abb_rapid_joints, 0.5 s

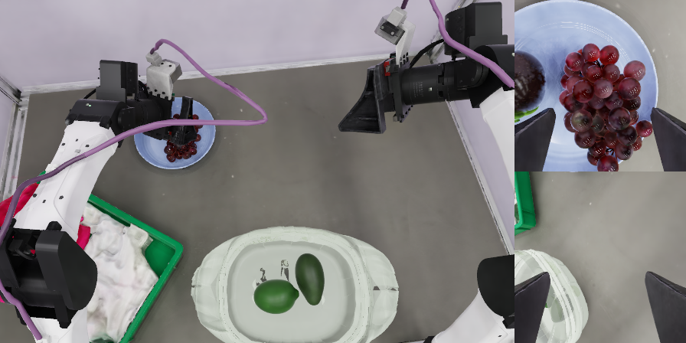R joints -4 114 118 -65 -51 -19, 441 -214 246, 35 75 -56, 59 -64 -50, 86. L joints -12 137 123 -40 22 10, 553 132 80, 45 -47 -76, -54 -82 19, 87. Camera 146 -3 757, 38 -5 -93, -13 -99 0
T_ROB_R: MoveAbsJ [-4.4,113.5,117.5,-65.0,-50.8,-19.4], vmax, fine, tool0;
T_ROB_R: g_MoveTo 86.3;
T_ROB_L: MoveAbsJ [-11.7,136.9,123.1,-39.6,21.9,10.2], vmax, fine, tool0;
T_ROB_L: g_MoveTo 86.5;

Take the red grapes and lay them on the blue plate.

T_ROB_R: g_MoveTo 86.8;
T_ROB_L: MoveAbsJ [-9.7,128.5,120.2,-45.7,23.5,12.1], vmax, fine, tool0;
T_ROB_L: g_MoveTo 86.8;
